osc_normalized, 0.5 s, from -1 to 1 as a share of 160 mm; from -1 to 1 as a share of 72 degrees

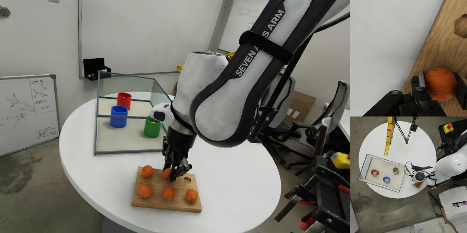R 503 114 32, 0 0 -100, -89 46 0, 33. Camera 342 450 397, 45 -78 -44, -77 -58 25

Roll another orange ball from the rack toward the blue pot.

[-0.040, -0.054, 0.293, 0.002, 0.001, 0.000, 1.00]
